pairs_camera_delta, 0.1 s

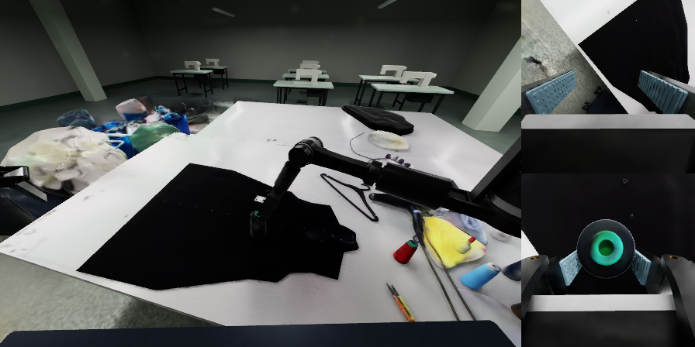R -7 189 691, -31 68 67, 43 -53 73, 59. L -497 80 359, 2 60 80, 76 -53 38, 84. Base. Camera 667, 0 -81 -59

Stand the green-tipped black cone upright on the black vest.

R: position x=-15 y=+14 z=+12 rotation rx=+0.0 ry=-0.2 rz=-0.1 grip=-6 | L: position x=+0 y=+0 z=+0 rotation rx=-0.1 ry=+0.0 rz=+0.0 | base forward=+0 left=+0 turn_left=+0.1
